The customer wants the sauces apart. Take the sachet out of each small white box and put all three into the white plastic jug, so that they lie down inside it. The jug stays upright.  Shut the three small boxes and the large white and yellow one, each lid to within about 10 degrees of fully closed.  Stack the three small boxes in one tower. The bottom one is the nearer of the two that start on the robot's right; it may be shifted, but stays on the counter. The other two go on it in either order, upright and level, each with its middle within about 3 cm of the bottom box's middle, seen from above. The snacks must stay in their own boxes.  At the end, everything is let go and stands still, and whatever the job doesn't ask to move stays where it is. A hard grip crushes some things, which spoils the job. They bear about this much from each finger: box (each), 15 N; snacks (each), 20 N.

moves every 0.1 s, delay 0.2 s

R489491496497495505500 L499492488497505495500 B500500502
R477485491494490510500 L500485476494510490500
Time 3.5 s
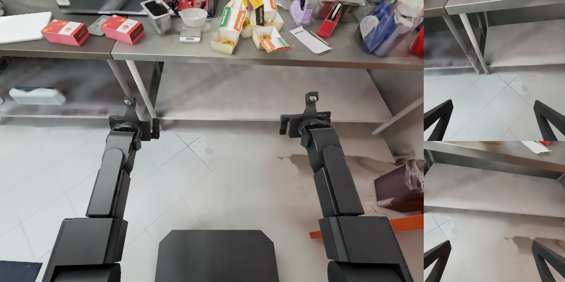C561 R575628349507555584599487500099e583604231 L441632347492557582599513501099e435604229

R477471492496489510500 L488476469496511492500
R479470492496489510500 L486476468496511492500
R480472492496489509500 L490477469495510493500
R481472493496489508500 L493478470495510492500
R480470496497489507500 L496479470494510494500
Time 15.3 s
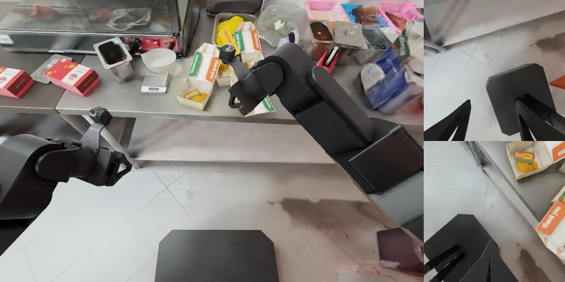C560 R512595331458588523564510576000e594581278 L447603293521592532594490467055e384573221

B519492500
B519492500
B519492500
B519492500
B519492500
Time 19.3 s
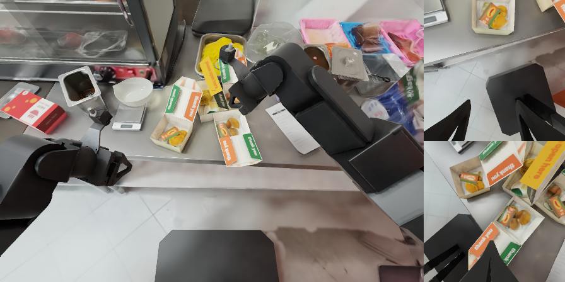C560 R514596331458588523564510576000e595582278 L448604293522592532594490466055e386574221

B519492500
B518492500
B518492500
B519492500
B519492500
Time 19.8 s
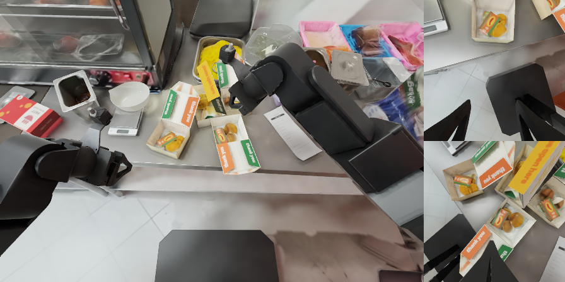C560 R511593334458588523564510576000e592579281 L445602296522592532594490467055e383571224

B519492500
B519492500
B519492500
B519492500
B519492500
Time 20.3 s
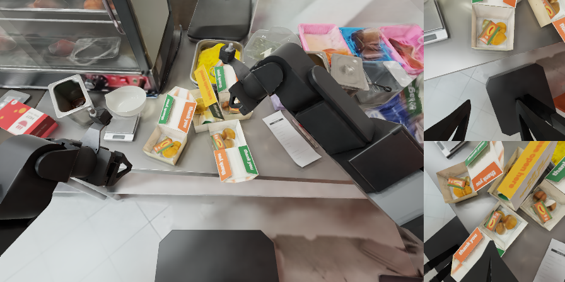C561 R512596332458588523564510576000e593582278 L446605294522592532593490466055e383574223

B519491500
B519491500
B519491500
B519492500
B519492500
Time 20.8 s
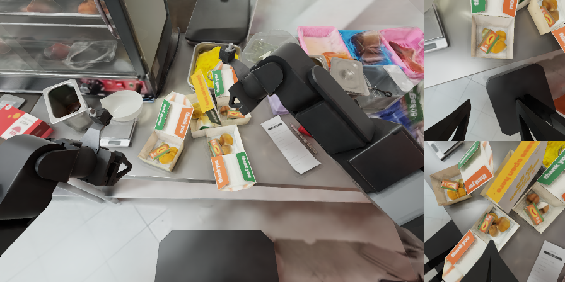C561 R511594327458588523564510576000e592580274 L445602289522592532594490467055e383572217

B519492500
B519492500
B519492500
B519492500
B519492500
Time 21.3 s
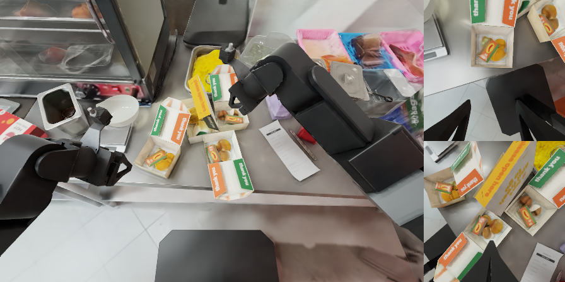C560 R514596333458588523564510576000e595582280 L448604295522592532594490466055e385574224

B519492500
B519492500
B519492500
B519492500
B519492500
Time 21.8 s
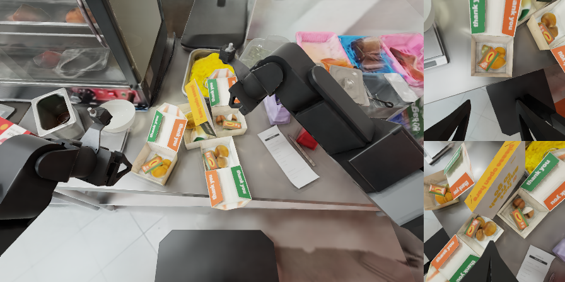C561 R512597334458588523564510576000e593583281 L446605297522592532593490466055e383575225

B519492500
B519492500
B519492500
B519492500
B519492500
